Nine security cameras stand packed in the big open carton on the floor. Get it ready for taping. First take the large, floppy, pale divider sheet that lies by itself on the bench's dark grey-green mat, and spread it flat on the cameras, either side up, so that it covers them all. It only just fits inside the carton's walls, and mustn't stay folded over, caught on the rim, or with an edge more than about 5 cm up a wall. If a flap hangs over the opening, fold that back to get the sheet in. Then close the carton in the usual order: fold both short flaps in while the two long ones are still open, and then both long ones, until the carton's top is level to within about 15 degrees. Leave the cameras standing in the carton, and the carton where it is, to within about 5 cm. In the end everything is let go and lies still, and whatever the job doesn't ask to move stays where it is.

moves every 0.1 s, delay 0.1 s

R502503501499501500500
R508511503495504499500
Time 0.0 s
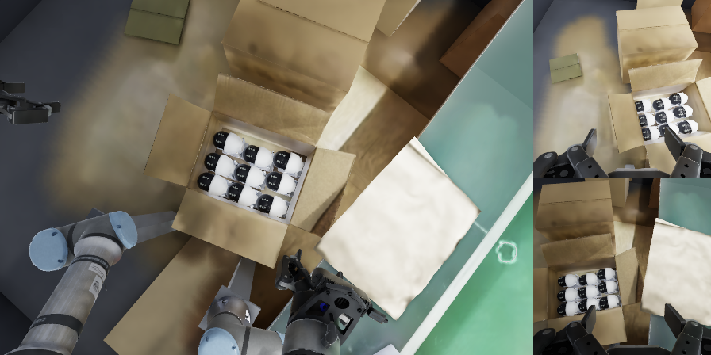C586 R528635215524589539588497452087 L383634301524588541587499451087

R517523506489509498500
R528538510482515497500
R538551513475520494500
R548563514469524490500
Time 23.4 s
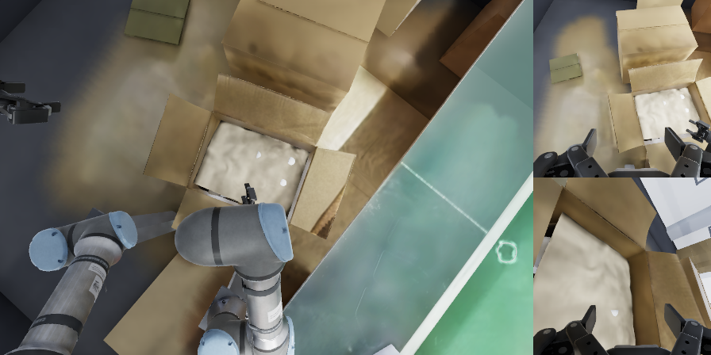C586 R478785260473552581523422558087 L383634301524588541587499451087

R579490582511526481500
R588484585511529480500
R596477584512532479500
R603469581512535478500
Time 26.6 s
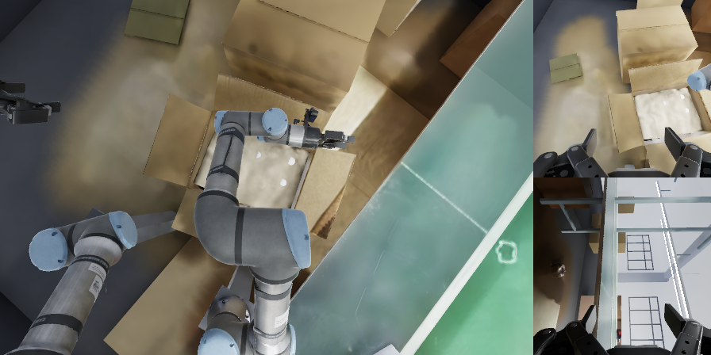C586 R577719294599500485500400501087 L383634301524588541587499451087

R513507472498513502500
R517512461497519504500
R520518450497524507500
R520525441497528510500
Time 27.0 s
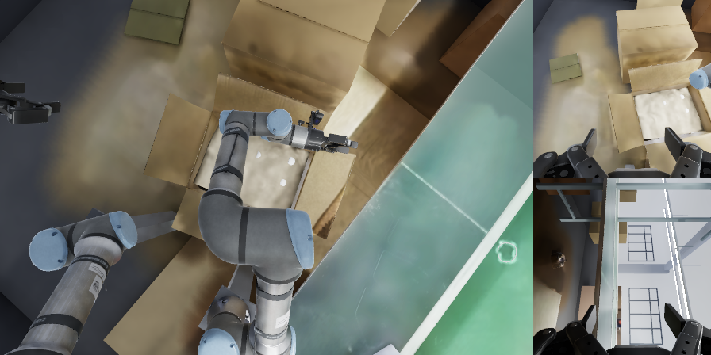C586 R580721288597501475501400502087 L383634301524588541587499451087

R519533434498532515500
R516542430499535520500
R511552429501536525500
R506562433503536530500
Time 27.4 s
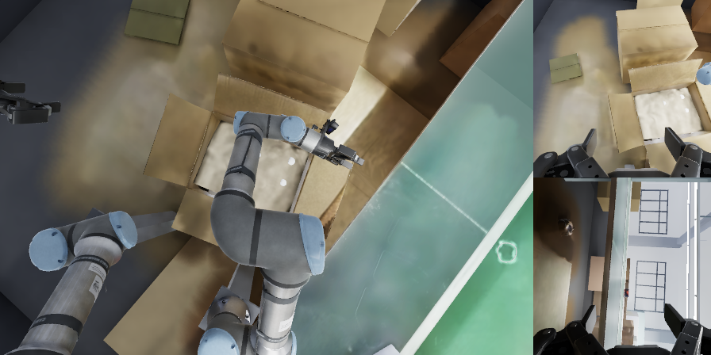C586 R585728272586510451512401502087 L383634301524588541587499451087

R500571441507535536500
R495578452511532540500
R491582466515529544500
R489584482520524547500
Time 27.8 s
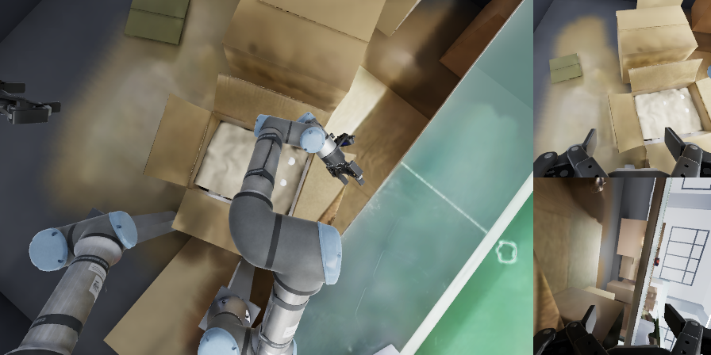C586 R586744256562533429538408491087 L383634301524588541587499451087

R489582498525518548500
R491577514530512548500
R494570529535506546500
R499560541538501543500
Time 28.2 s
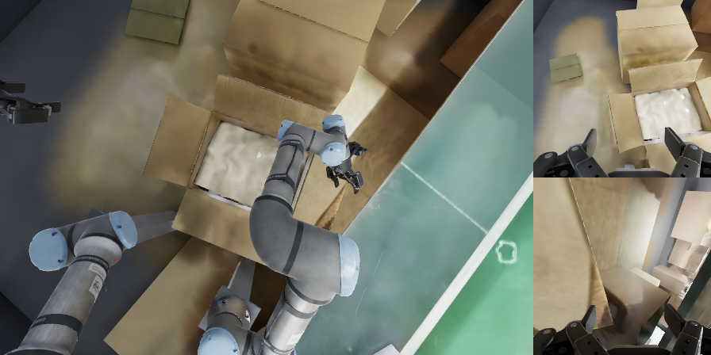C586 R583763254528565429566434466087 L383634301524588541587499451087

R503549550541496539500
R508537556542492535500
R512526558542489529500
R516515557541487524500
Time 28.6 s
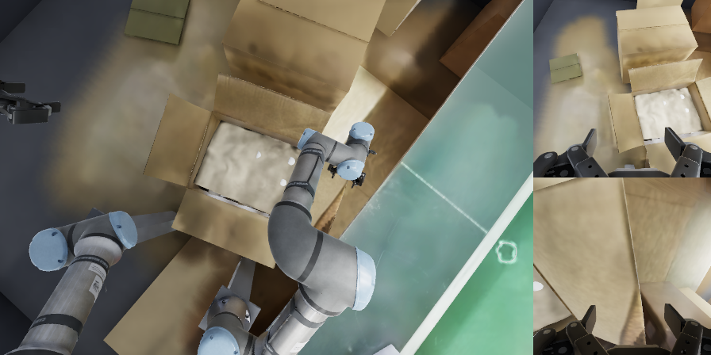C586 R582776262504587451582469451087 L383634301524588541587499451087

R518507553539486519500
R518500548535486514500
R517496540530487510500
R515494532525489507500
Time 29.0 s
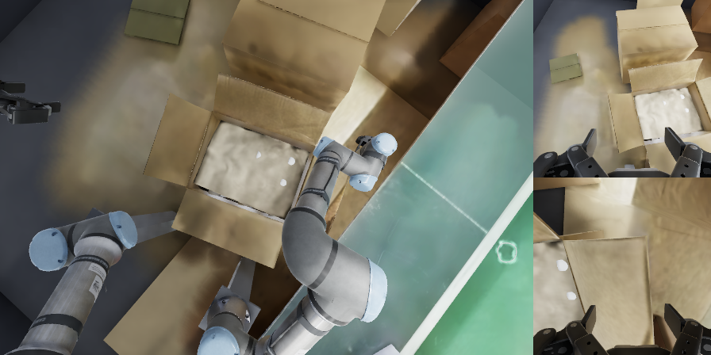C586 R586779277487598485590505457087 L383634301524588541587499451087

R511494523518492504500
R508495514512495502500
R505497508507497501500
R502498504503498500500
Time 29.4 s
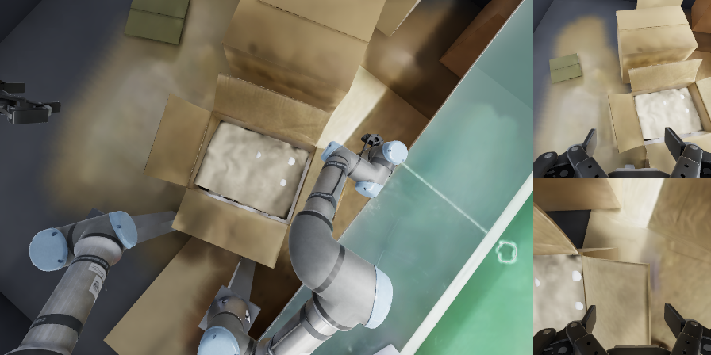C586 R589778283483599501592516465087 L383634301524588541587499451087

hold
hold
L499503503
L496510512498500499500
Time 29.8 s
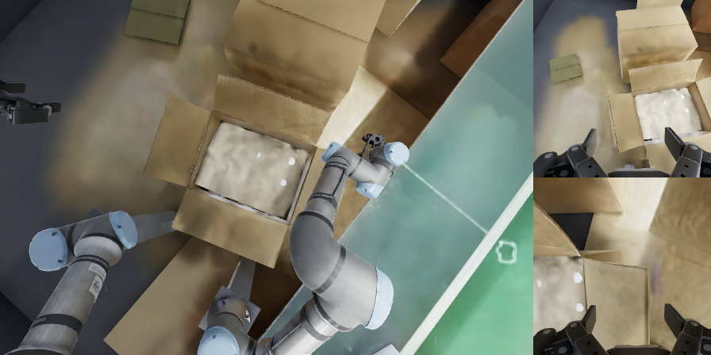C586 R590778284483599502593517466087 L383634301524588541587499451087

L492523526496500499500
L487540542493500498500
L481560557491500497500
L477581569488500495500
